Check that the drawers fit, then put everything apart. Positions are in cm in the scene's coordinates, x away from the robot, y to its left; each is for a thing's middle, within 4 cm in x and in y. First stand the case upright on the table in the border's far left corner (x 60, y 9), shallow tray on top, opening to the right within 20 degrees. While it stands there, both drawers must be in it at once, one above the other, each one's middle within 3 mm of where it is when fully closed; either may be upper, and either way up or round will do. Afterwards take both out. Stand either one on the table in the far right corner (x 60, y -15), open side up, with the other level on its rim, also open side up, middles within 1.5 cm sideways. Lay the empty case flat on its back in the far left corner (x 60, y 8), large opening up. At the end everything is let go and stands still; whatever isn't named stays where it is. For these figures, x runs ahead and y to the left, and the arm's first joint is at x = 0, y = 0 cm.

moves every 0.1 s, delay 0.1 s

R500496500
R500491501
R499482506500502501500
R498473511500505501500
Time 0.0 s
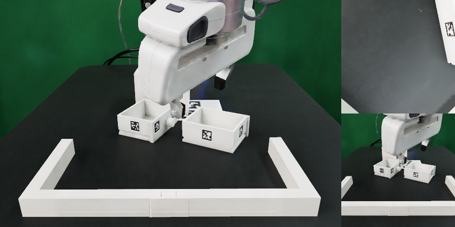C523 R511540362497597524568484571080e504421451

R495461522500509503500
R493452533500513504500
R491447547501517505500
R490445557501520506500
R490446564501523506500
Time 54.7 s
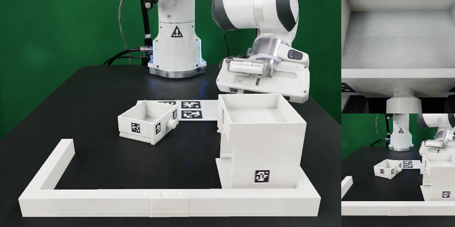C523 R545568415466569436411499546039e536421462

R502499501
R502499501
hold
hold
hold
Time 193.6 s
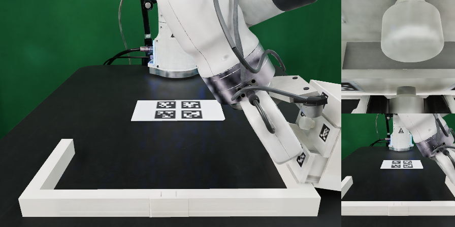C523 R543559358554584499499500400020e513433441

R505498502500500504522
R505498502500499504517
R505498503500499503500
R506498503501499503500
R506498503
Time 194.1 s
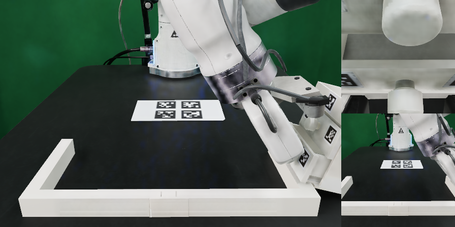C523 R544559358553585499499500400039e514433441

R504498502
R502497501
R500497501
R498498501
R498499502
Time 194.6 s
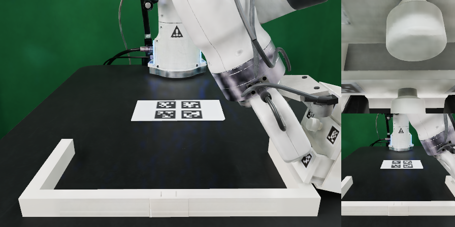C523 R545558358551586500499500400039e515433441

R498500502
R499500502
R499500502
R500500502
R500500502
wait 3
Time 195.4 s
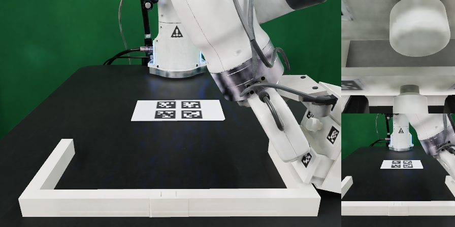C523 R544558358551586500499500400039e515432442

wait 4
R500496499
R500493499
R503483499
R506475499
R511473499
R516474500
R517483502
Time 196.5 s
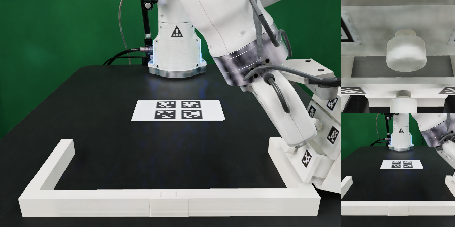C523 R546550357552585500499500400039e515429444

R517493502
R514500502
R511504501
R509505500
R506504499
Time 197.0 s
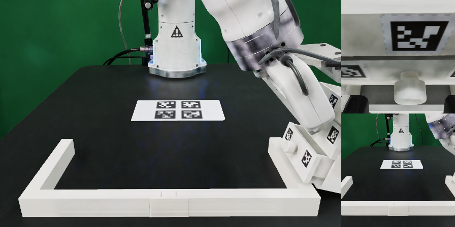C523 R550548358553585501500501400039e516427446

R505504498
R505504497
R504504497
R504504497
R504504497
R503504497
R501504497
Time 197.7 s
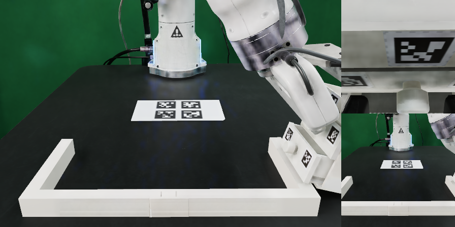C523 R552548358552585500500501400039e516427446

R499504498
R498504498
R498502498
R500501497
R501500497
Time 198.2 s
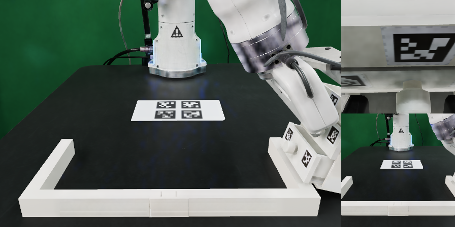C523 R551549358551586500499501400039e517427446

R502499497
R502499497
R501499498
hold
hold
hold
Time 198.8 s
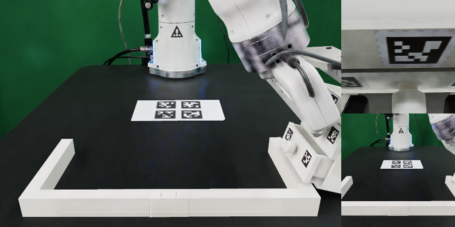C523 R551549358551586500499500400039e517428446

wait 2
R500500500500500500461
R500500500500500500461
R500500500500500500476
R500500500500500500482
R500500500500500500482
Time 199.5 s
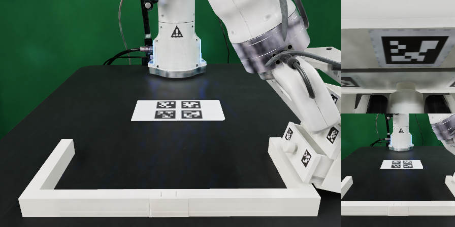C523 R551549358551586500499500400018e517428446

R500500500500500500482
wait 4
R499499500
R498499500
R494498500
R490497500
R484495501
R479494501
R473492502
R469490503
R466490504
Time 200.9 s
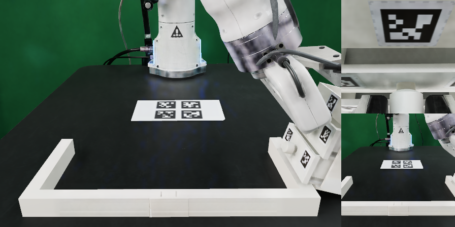C523 R547548356551586499498500400018e516427446

R465489506
R465489508
R466489509
R466488510
R468487511
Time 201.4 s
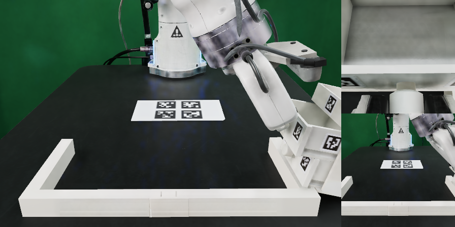C523 R536546355551586499498500400018e512426446

R474488512
R478487513
R480487513
R482487514
R484487514
